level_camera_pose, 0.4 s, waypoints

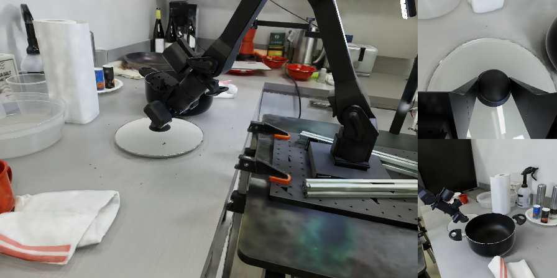R -116 310 709, -60 75 29, 43 0 90, 41. Camera 363, 3 45 89, 100 -6 0
R471577427440575529543500590041

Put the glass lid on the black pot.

R471576427440575529543499590000
